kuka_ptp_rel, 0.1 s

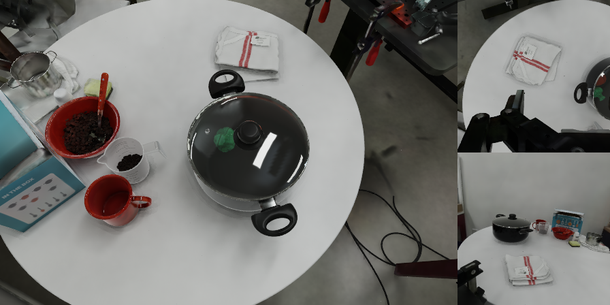R joints -7 -22 -9 -137 3 111 1, 397 -94 469, -5 14 -99, 29 95 12, 89. Camera 827 430 661, -24 -38 -89, -85 53 0

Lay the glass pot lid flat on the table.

PTP_REL {A1 1.22, A2 2.00, A3 1.17, A4 -0.45, A5 0.66, A6 2.90, A7 0.79}
